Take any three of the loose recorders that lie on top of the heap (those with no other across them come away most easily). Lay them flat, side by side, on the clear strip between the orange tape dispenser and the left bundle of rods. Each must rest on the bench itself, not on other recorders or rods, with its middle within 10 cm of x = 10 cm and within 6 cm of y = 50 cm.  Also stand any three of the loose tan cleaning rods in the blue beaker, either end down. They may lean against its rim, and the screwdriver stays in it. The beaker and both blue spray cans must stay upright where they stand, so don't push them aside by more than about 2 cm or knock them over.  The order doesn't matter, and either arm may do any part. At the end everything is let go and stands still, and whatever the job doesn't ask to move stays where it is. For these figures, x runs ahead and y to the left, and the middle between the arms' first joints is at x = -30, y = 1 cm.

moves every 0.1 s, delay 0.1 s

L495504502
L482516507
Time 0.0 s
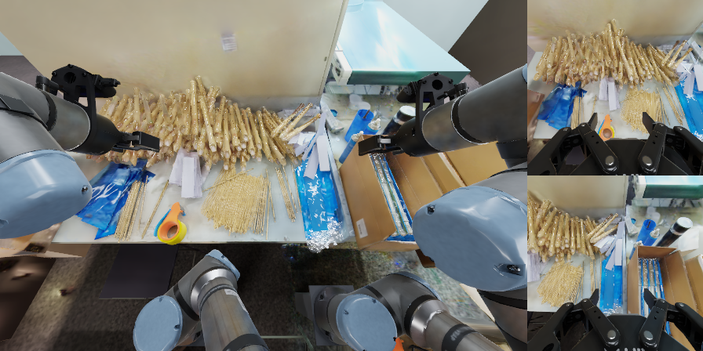C557 R574589326498589546600500503088 L421584325498587549600502501087

L462535514498500500500
L439559520497499500500
L417585521496499501500
L430573516497499500500
L420591509497499500500
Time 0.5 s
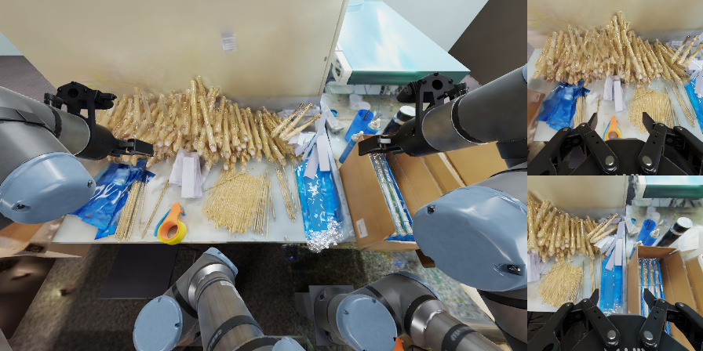C557 R574589326498589546600500503088 L409596330498588548600502501087

L414608499497499500500
L431590497
L427607486497499500500
L430619475497499499500
L446597476
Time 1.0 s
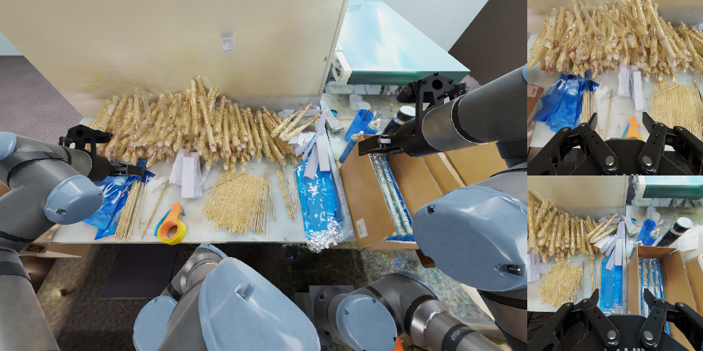C557 R574589326498589546600500503088 L387622331497589545600502502087

L449608466
L458611458498499499500
L466615450
L477590459
L487583458
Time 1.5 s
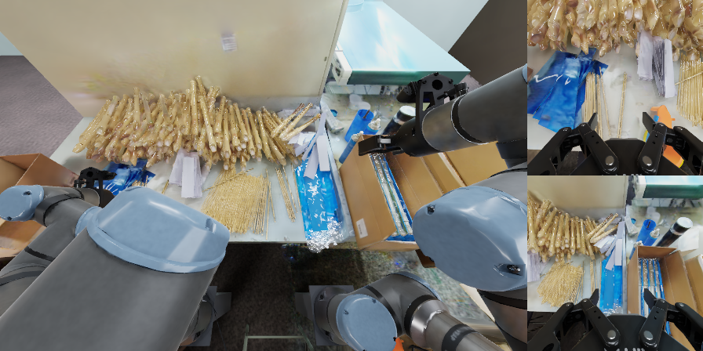C557 R574589326498589546600500503088 L370658320498590543600501503087

L495572461500499499500
L499563465
L502549472
L502532481
L502519489
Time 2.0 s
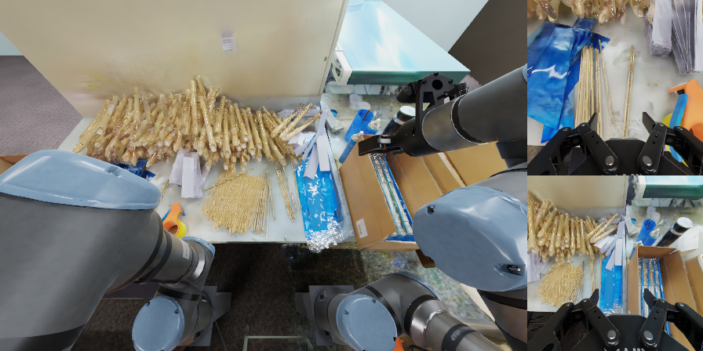C557 R574589326498589546600500503088 L367679309498591542600500504087

L501510494
L501505497
L500502499
hold
hold
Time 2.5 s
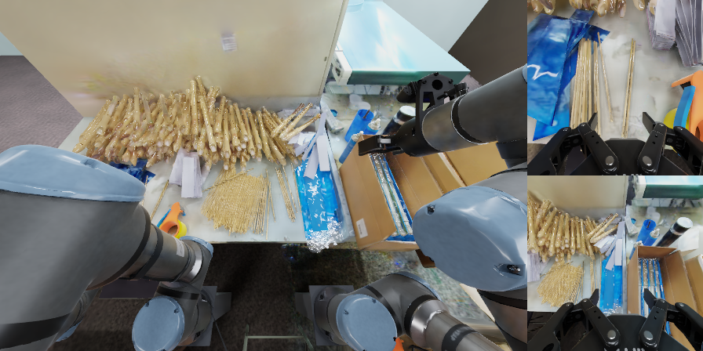C557 R574589326498589546600500503088 L368683307498591542600500504087

hold
hold
L500503503500500500475
L500507507500500500475
L501511510500500500475
L501513513
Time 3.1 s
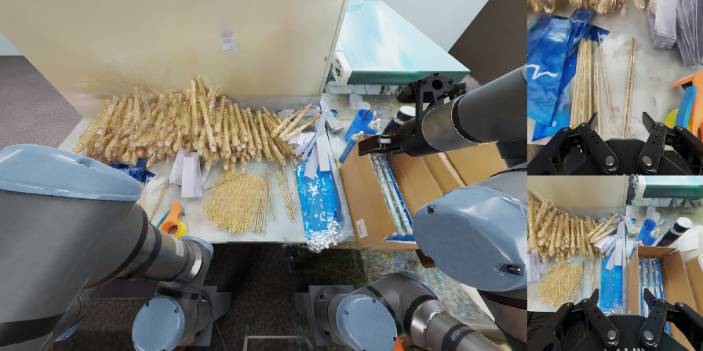C557 R574589326498589546600500503088 L368684307498591542600500504084

L501513510500500500483
L500512507
L500510504
L500508502
L501507501
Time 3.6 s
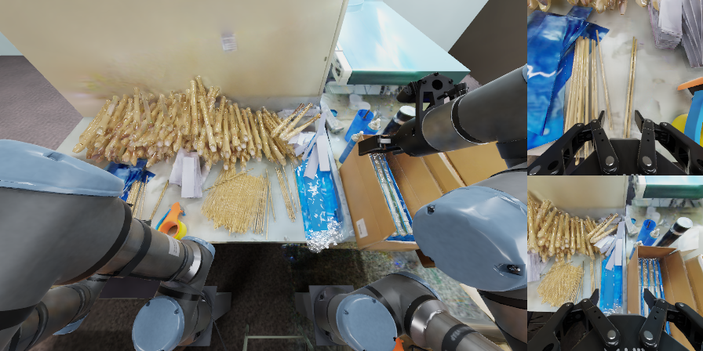C557 R574589326498589546600500503088 L368687310498590543600500504062

L501506501
L501504500
L500503500
L500502500
hold
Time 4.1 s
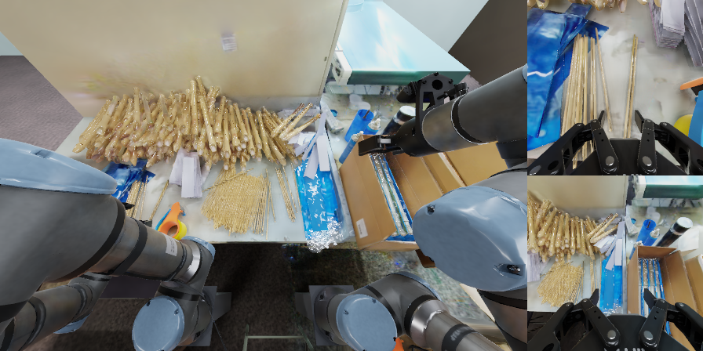C557 R574589326498589546600500503088 L368689310498590543600500504062

hold
L500500500
L500499500499500500495
L500498500499500500495
L500497500500500500490
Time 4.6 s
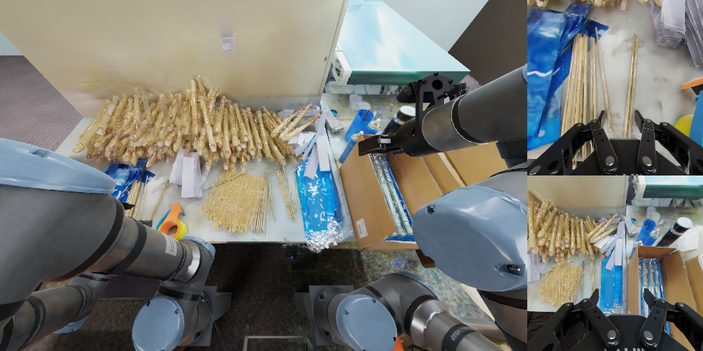C557 R574589326498589546600500503088 L368689310498591542600500504062

L500496500500500500490
L500496500500500500481
L499497500500500500484
L499497501500500500477
L499497501500500500479
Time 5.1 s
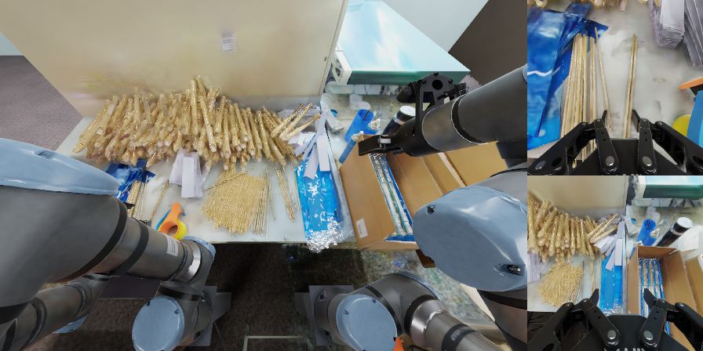C557 R574589326498589546600500503088 L368689310499591542600500504050

L499498501500500500460
L500498500500500500460
L500499500500500500463
L500499500500500500468
L500499500500500500476
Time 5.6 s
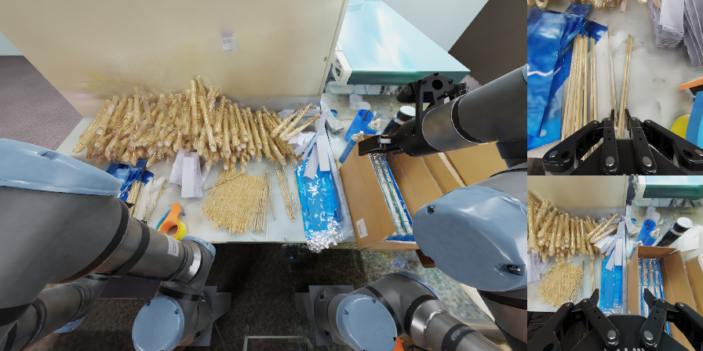C557 R574589326498589546600500503088 L368688310499591542600500504018

L500500500500500500488
L499500500500500500488
L500500500500500500488
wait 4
L500493495
L500487489
L500474488
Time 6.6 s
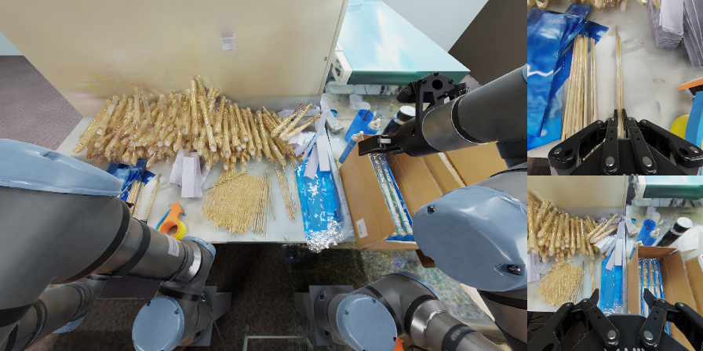C557 R574589326498589546600500503088 L368687310499591542600500504013

L500463489
L501455492
L500449494
L500460496
L500472497
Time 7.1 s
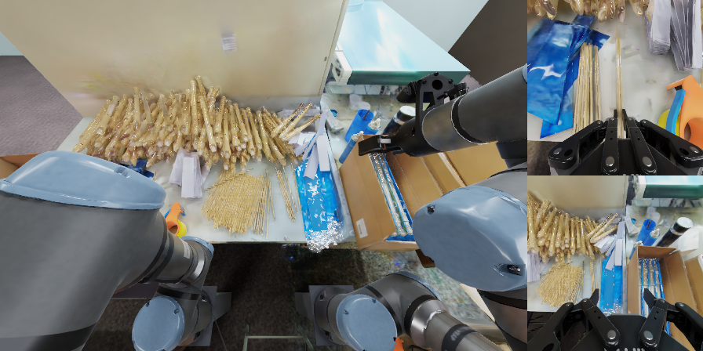C557 R574589326498589546600500503088 L368677307499591542600500504013

L500484498
L500492499
L500496500
L500498500
hold
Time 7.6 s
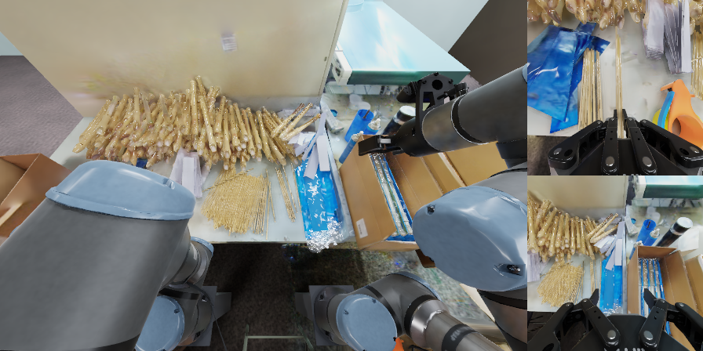C557 R574589326498589546600500503088 L368672306499591542600500504013

hold
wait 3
L516482500499498498490
L532464500498496496490
L549449502496493492490
L561440504495491489490
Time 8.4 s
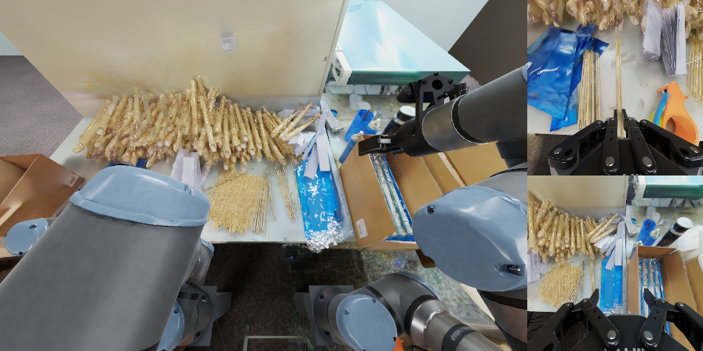C557 R574589326498589546600500503088 L371668306499591541600498505013

L551452504495492490490
L557452507494490487490
L562453509492487484490
L570451513490484481490
L576449515489482479490
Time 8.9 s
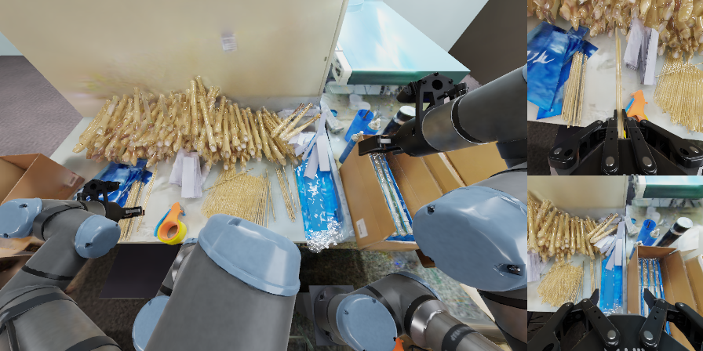C557 R574589326498589546600500503088 L388652308507593536598486516013

L561461512491486483490
L563460513491485482490
L565459514490485481490
L571455516489483479490
L577451518489482477490
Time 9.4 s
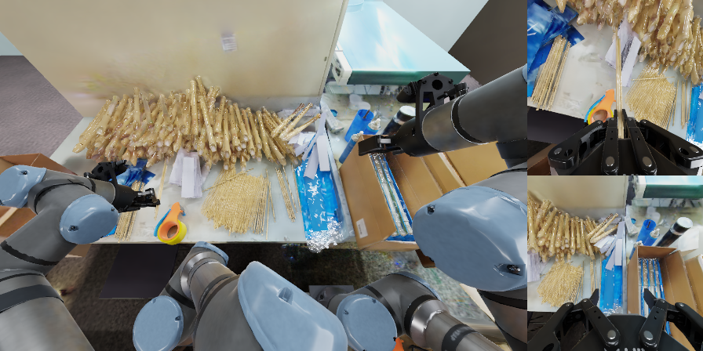C557 R574589326498589546600500503088 L408639313520593529589470534013

L561462513491485482490
L562461514491485481490
L565460514490484481490
L571455517489483479490
L577451520488481477490
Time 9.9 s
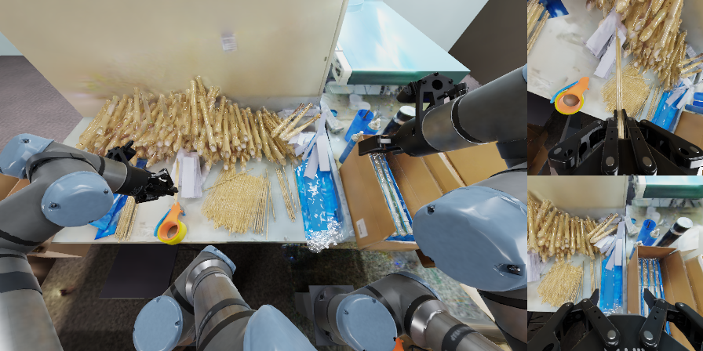C557 R574589326498589546600500503088 L428627317535590525575457551013

L561461516490486482490
L563460517490485481490
L565459518490485481490
L571454521489483479490
L576450524489482477490
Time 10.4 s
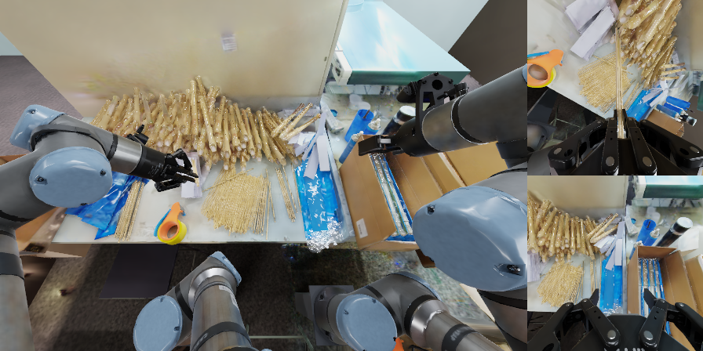C557 R574589326498589546600500503088 L448614323549584523555450567013

L560461519491486482490
L561459520491486482490
L563458522490485481490
L569453525490484480490
L575449529489483478490
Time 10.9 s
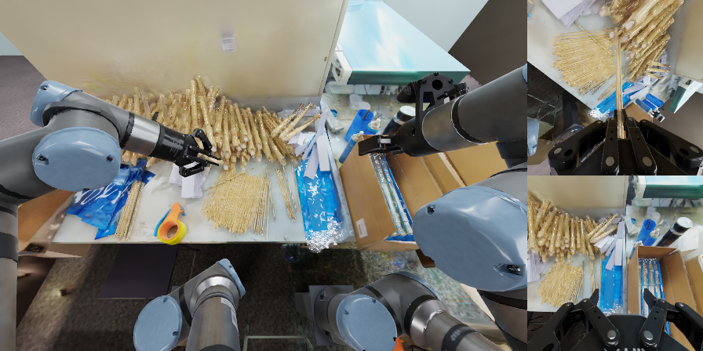C557 R574589326498589546600500503088 L467601329561575524532448579013

L559460522491487483490
L560459524491486483490
L562458525491486482490
L568454529490484480490
L573450531490483479490
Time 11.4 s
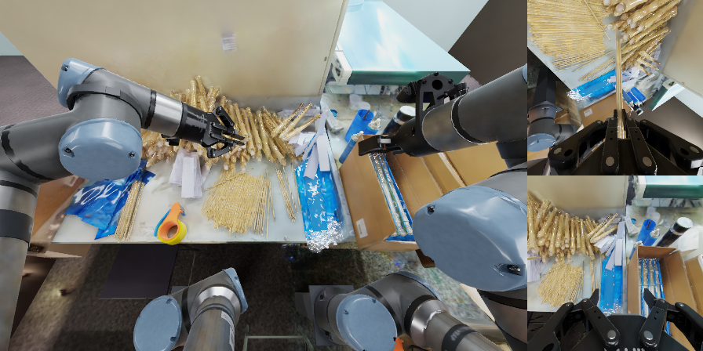C557 R574589326498589546600500503088 L486588337571565528509453588013

L558460524492487483490
L560459524492487483490
L562457525491486482490
L568453529490485480490
L574449531489483479490
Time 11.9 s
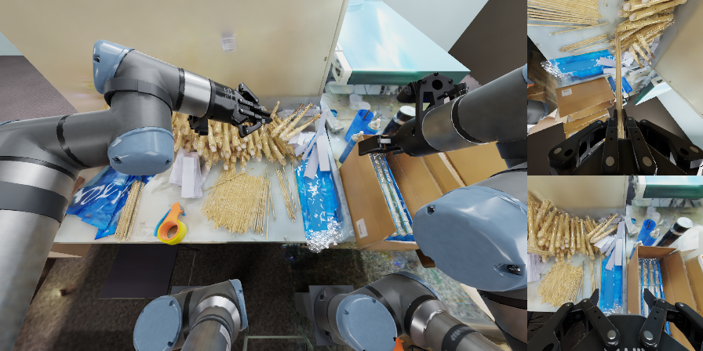C557 R574589326498589546600500503088 L505574346577554534486461591013

L558460524492487483490
L560459524492487482490
L561458526492486482490
L549467520493489486490
L536476515495492489490
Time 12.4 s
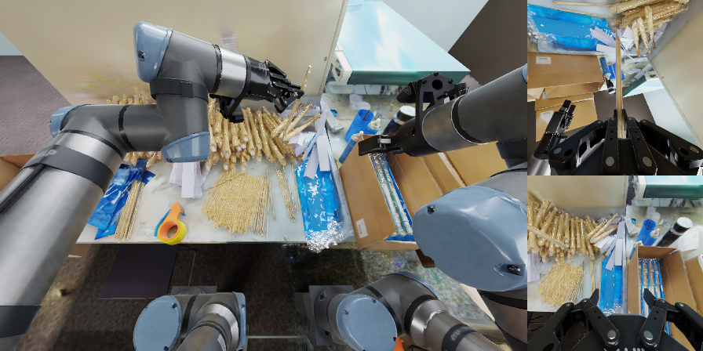C557 R574589326498589546600500503088 L524561354580542542466474591013

L521486508497496493490
L511493504498498496490
L505497502
L503499501
hold
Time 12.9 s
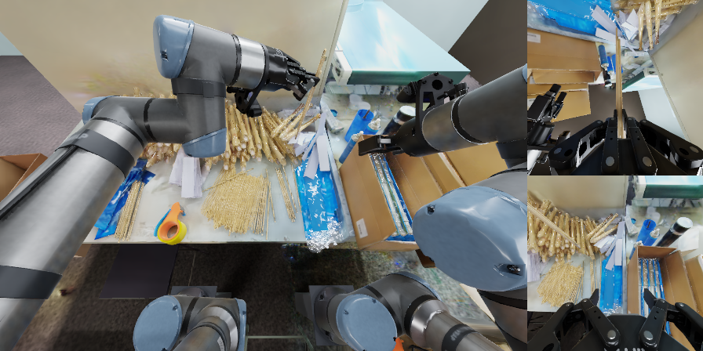C557 R574589326498589546600500503088 L531556357581538545460480589013

hold
hold
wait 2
L501499503
L505496511
L512491525499498500490
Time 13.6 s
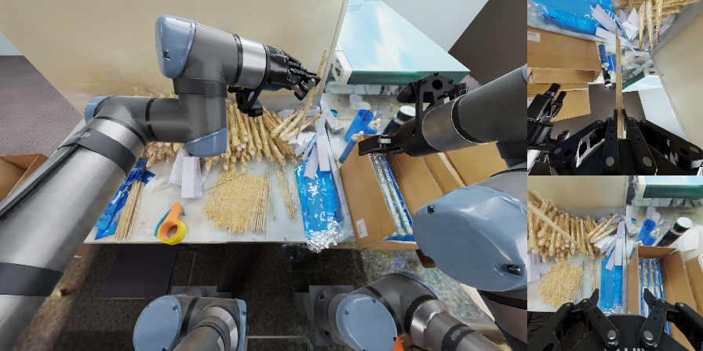C557 R574589326498589546600500503088 L531556357581538545460481589013

L523486541
L535482557498496499490
L547481571497495498490
L561482582497494497490
L574485589497494496490
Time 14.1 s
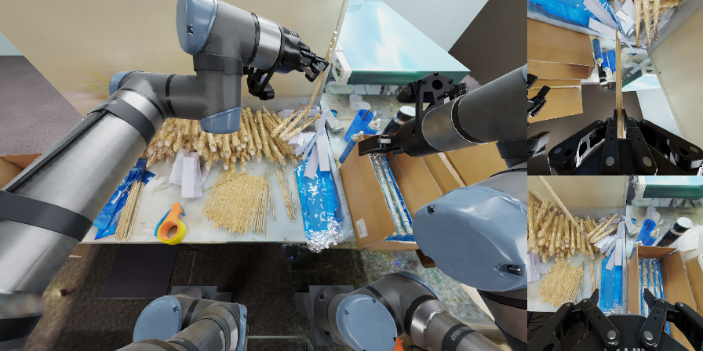C557 R574589326498589546600500503088 L539552370580538546457482589013

L587491592497493494490
L571495571497495495490
L579502568497495494490
L586508564497494493490
L597514562497494492490
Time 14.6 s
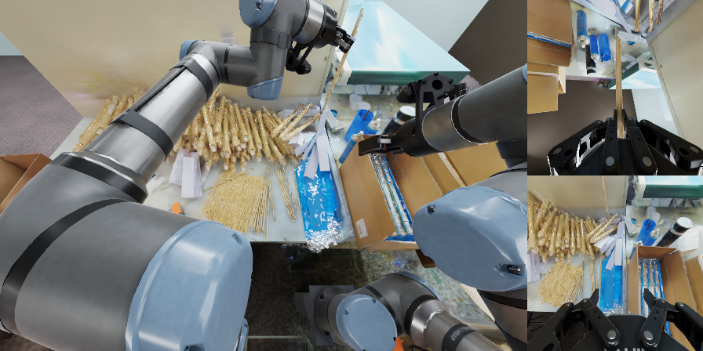C557 R574589326498589546600500503088 L561549395579536550451487586013

L605520557497493490490
L606525548497494490490
L601528537497494489490
L590529527497495490490
L574526518498496491490
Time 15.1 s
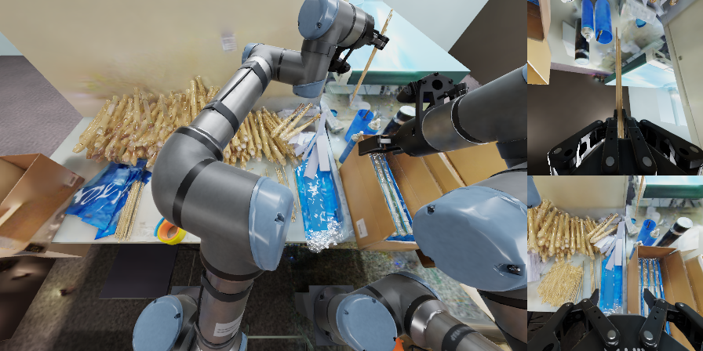C557 R574589326498589546600500503088 L591555411579530554445495583013

L555521511498497493490
L535514506499498496490
L521509503
L511505501
L505502500
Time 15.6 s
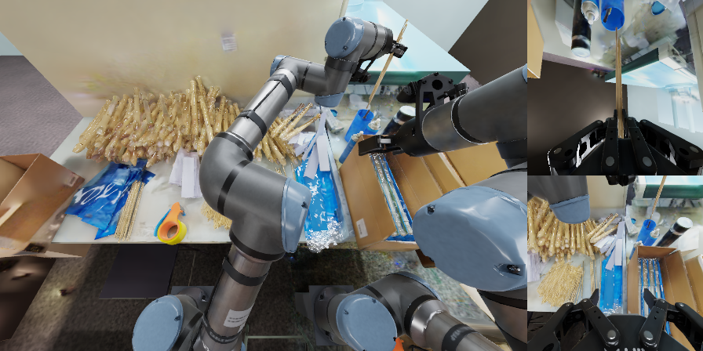C557 R574589326498589546600500503088 L606561415579526556442500582013

L502501500
hold
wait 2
L510539512495500504490
L526613529487500514490
L525611528487500514490
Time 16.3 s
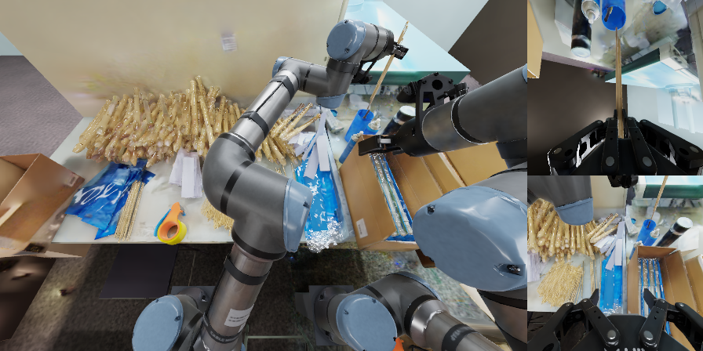C557 R574589326498589546600500503088 L608564415578528556442500581013

L528636529485501517490
L520601519489501513490
L513570512492501509490
L507541506495500505490
L503521503497500503490
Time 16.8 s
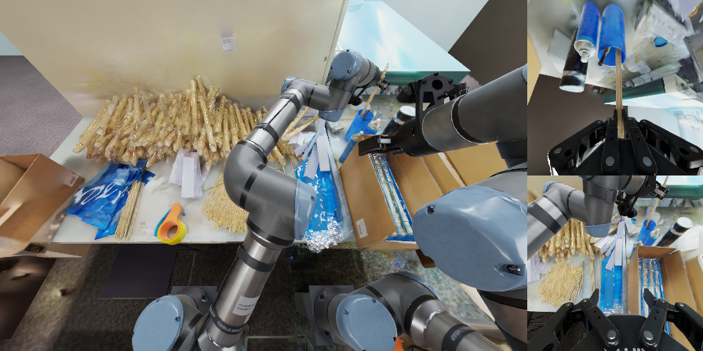C557 R574589326498589546600500503088 L615595423574544551442502582013

L501510501
L500505500
L500502500
hold
hold
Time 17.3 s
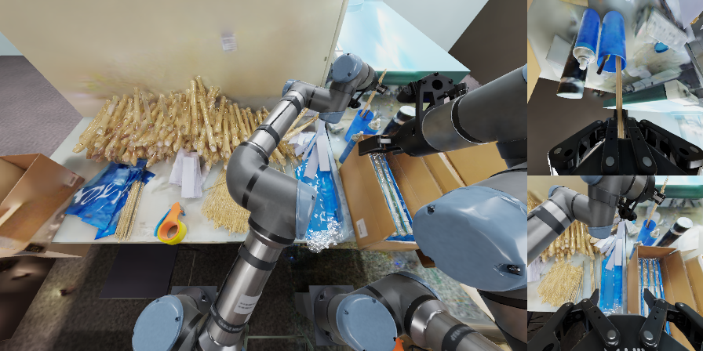C557 R574589326498589546600500503088 L616600423572548550442503581013

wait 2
L500504500
L500510500
L500512500
L500513500
L500511500
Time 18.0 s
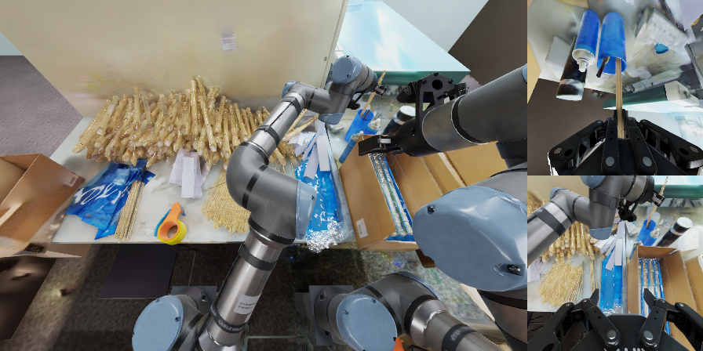C557 R574589326498589546600500503088 L616602423572548550442503581013

L500508500
L500505500500500499523
L500503500500500500523
L500503500500500500523
L500503500500500500523
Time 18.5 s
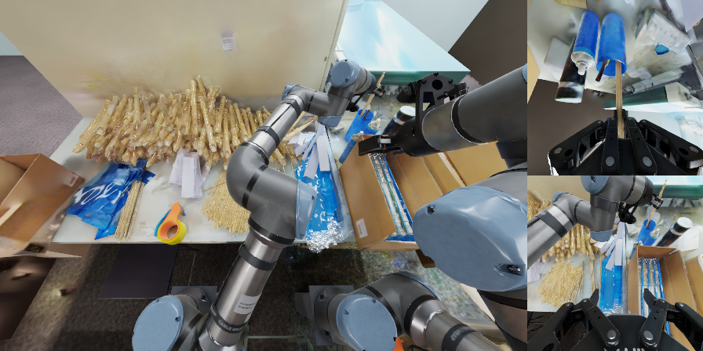C557 R574589326498589546600500503088 L616604423573547550442503582013

L500503500500500500521
L500502500500500500506
hold
hold
hold
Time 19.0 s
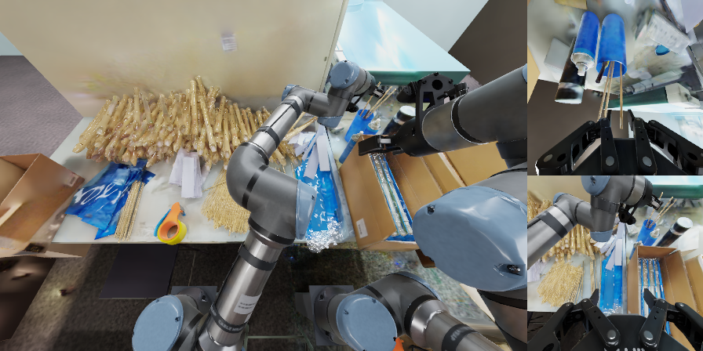C557 R574589326498589546600500503088 L616604423573547550442503582036

hold
hold
hold
hold
L484486489
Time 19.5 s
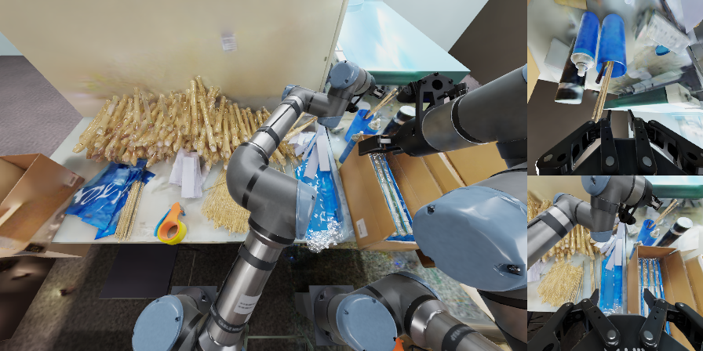C557 R574589326498589546600500503088 L616604423573547550442503582036

L469473479
L455459469501503502512
L446447463503506505512
L448450463505511510512
L452455465506515514512
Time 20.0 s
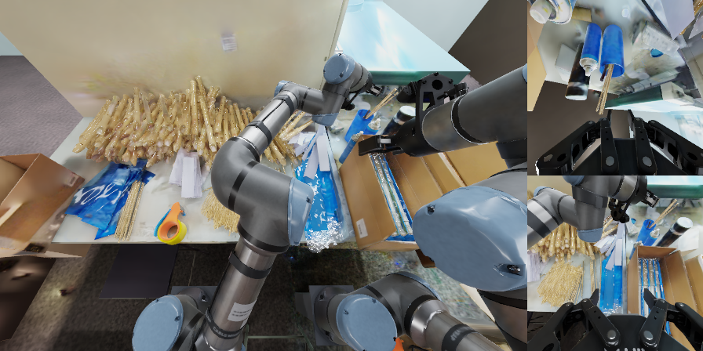C557 R574589326498589546600500503088 L607597417573549549444501583038

L456460468507518518507
L460463471508520520500
L461465472508521521500
L462465473508522521500
L463464473508522521500
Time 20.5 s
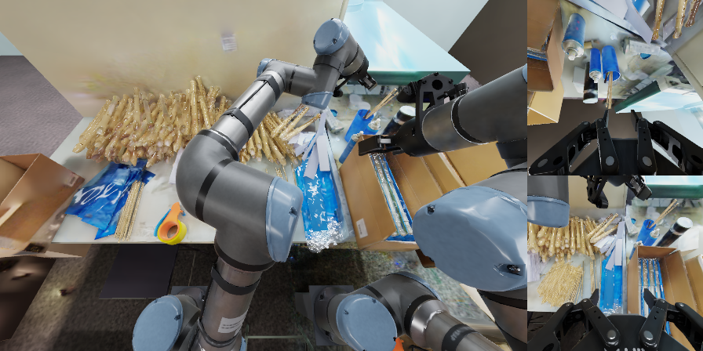C557 R574589326498589546600500503088 L594587408571559539461486591048

L463464473508523521500
L463464473508523521500
L462464473508523521500
L471472479507517516500
L479479486505512511500
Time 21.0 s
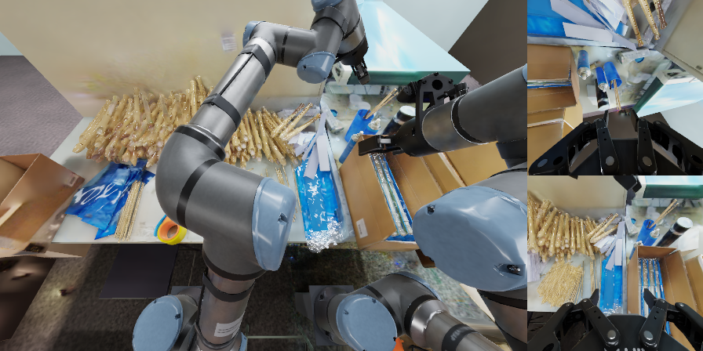C557 R574589326498589546600500503088 L584577401564571528488473596048

L487486491503506506500
L493491495502503503500
L496493497
L498494498
L498495499
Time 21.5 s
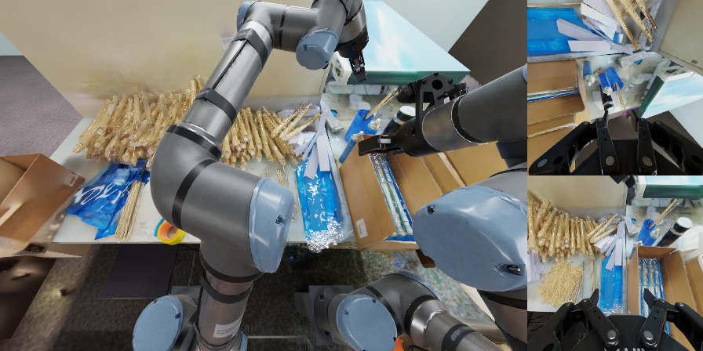C557 R574589326498589546600500503088 L580574398561575526497470595048

L499497500
hold
hold
hold
hold
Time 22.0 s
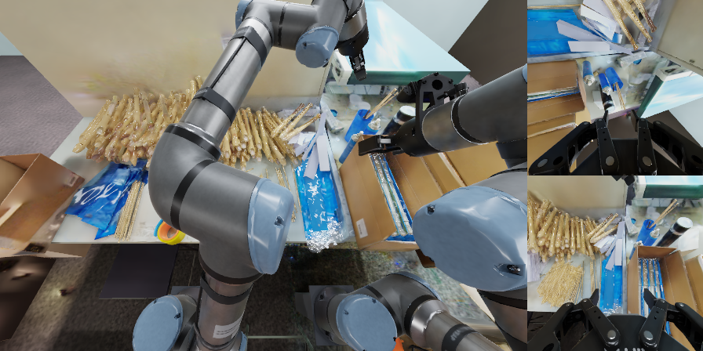C557 R574589326498589546600500503088 L579573398561575526497469595048

L499501502
L493503505501501501500
L484506511503502503500
L472510518505503506500
L459514526507504508500
L445518532508505511500
L432521538510506513500
L419524542511508516500
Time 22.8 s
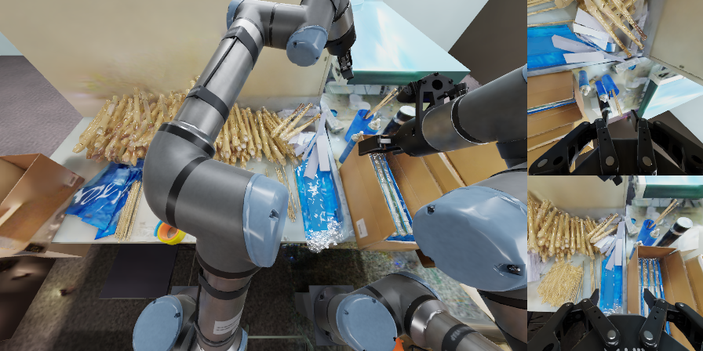C557 R574589326498589546600500503088 L570576404557577529502463593048

L408527544512510518500
L397530545512511520500
L387532544511513522500
L378533542511514524500
L404526530508511519500
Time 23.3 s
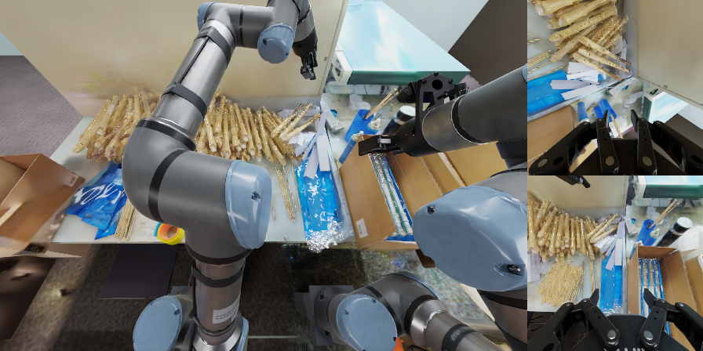C557 R574589326498589546600500503088 L542583418546582534519454587048

L399527527507512519500
L392528524506513520500
L378531522505516523500
L401525516504513518500
L394526513503514520500
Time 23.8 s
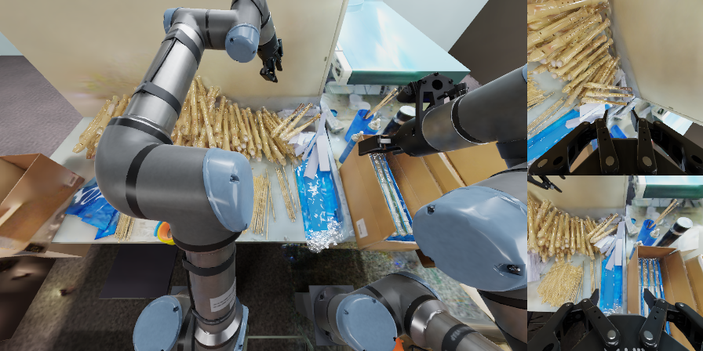C557 R574589326498589546600500503088 L509592427532588536540453579048

L388527508501516520500
L376529504500518522500
L401524501499515518500
L396524497498516518500
L394525492497517518500
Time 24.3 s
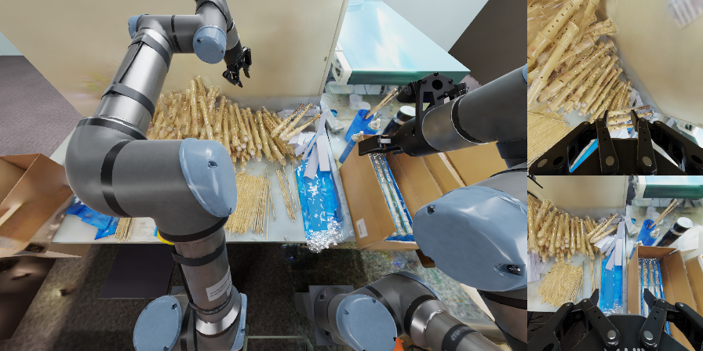C557 R574589326498589546600500503088 L476599430519592534561462570048

L386526488496518519500
L380527482495520519500
L381526478493520519500
L386525474492520517500
L394523471492519516500
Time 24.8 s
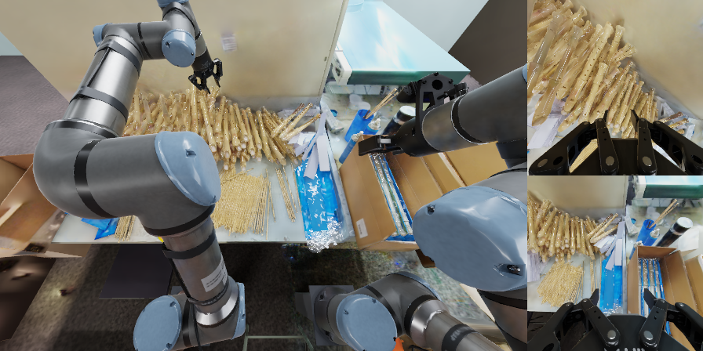C557 R574589326498589546600500503088 L443606427506596528579478558048

L404521470492518514500
L415519470492517512500
L426517472492515510500
L439514475493513508500
L452511479494510506500
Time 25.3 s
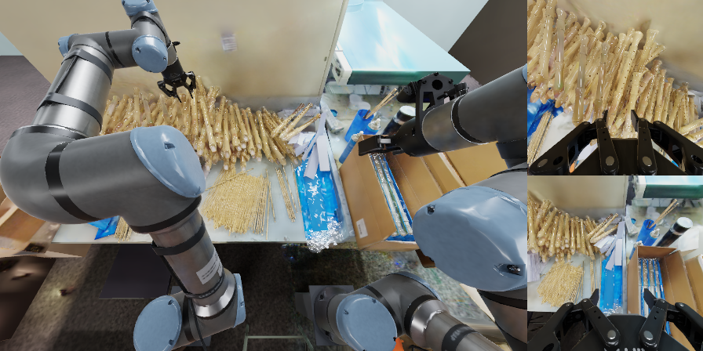C557 R574589326498589546600500503088 L414612419497598520590494543048

L466508484495507504500
L479506489497504502500
L488504493498503501500
L494503496
L497502498
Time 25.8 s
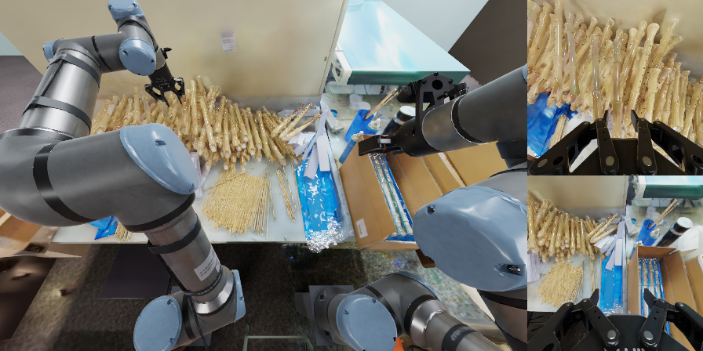C557 R574589326498589546600500503088 L404614415494598517593500537048

L499501498
hold
hold
hold
hold
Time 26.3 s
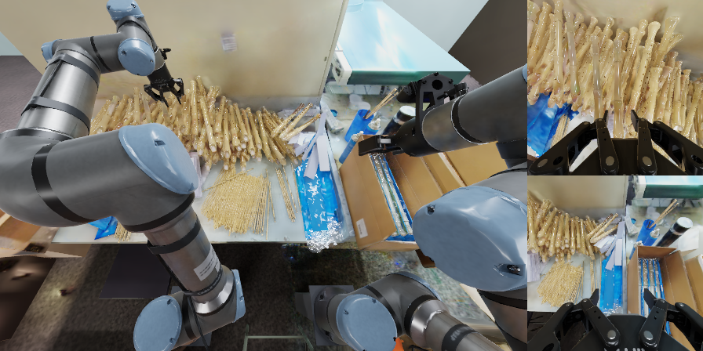C557 R574589326498589546600500503088 L404615414494599516593500536048

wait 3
L499505504
L497509508
L496514512
L495518515
L494520516
L494520517
L494520517
L495518515
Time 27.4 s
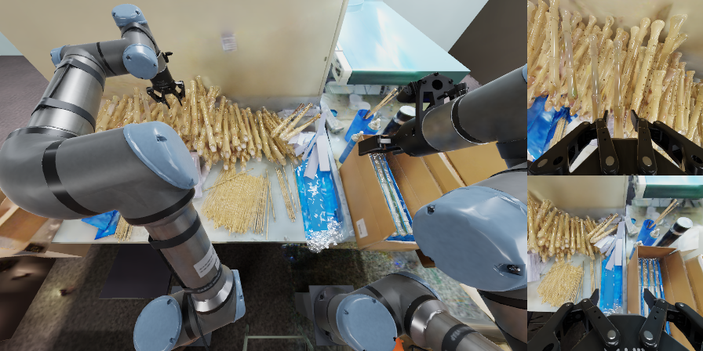C557 R574589326498589546600500503088 L402619418494599516593500536048

L495519513
L496520512
L496522511
L496523511
L496524511
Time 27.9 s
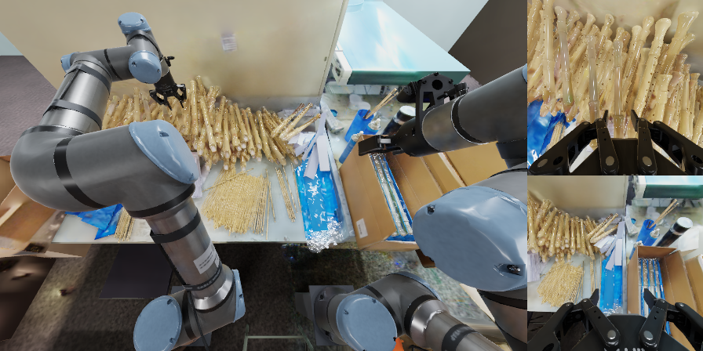C557 R574589326498589546600500503088 L401624421494598516593500536048

L496525511
L496526511
L496521509
L497518507
L498515505
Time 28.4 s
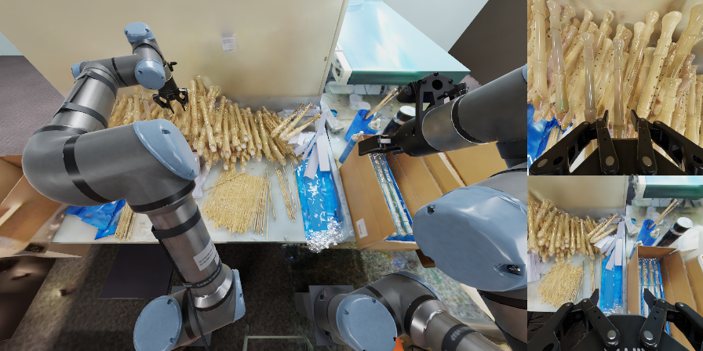C557 R574589326498589546600500503088 L400630424494598516593500536048

L499513504
L499511503
L499509502
L499507501
L499505501500500500460
